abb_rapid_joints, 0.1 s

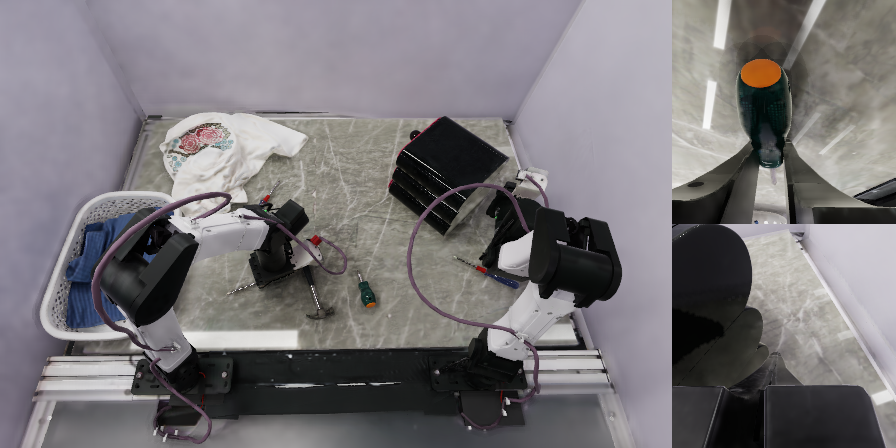R joints -17 104 26 71 0 -1, 410 -431 101, 95 -29 -11, -30 -95 0, 0. L joints -38 102 56 -44 0 30, 215 160 13, 0 0 -100, -93 -37 0, 20. Camera -123 9 860, 50 -2 -86, -2 -100 2
T_ROB_R: MoveAbsJ [-17.4,103.8,26.3,70.6,0.3,-0.7], vmax, fine, tool0;
T_ROB_R: g_MoveTo 0.0;
T_ROB_L: MoveAbsJ [-38.5,102.2,56.2,-44.4,-0.5,29.9], vmax, fine, tool0;
T_ROB_L: g_MoveTo 19.9;

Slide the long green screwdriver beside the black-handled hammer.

T_ROB_R: g_MoveTo 0.3;
T_ROB_L: MoveAbsJ [-41.3,97.1,53.1,-43.7,-1.3,67.1], vmax, fine, tool0;
T_ROB_L: g_MoveTo 15.1;
